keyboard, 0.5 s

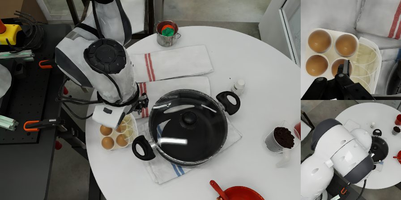R -84 645 280, -1 99 11, 92 -3 38, 66. Camera 765, -2 89 46, 100 2 0

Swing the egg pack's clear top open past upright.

> d2 s5 e10 j1 x4
